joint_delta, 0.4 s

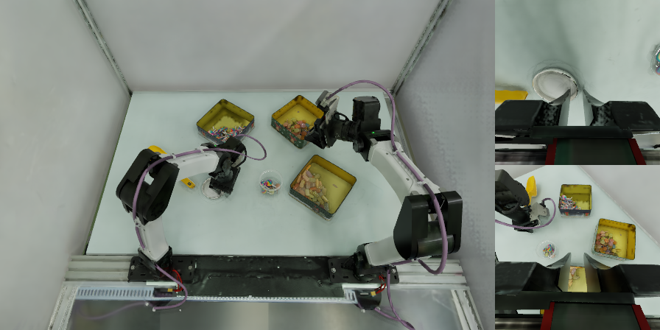R joints 7 83 61 -14 -44 -25, 374 -152 211, 50 76 -42, 83 -56 -2, 28. L joints -35 106 63 -37 -5 -15, 266 131 16, 19 -3 -98, -33 -94 -4, 25. Camera -179 13 951, 51 3 -86, 2 -100 -3

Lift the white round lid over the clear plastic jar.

R500489485514479505551 L500497499499499502475
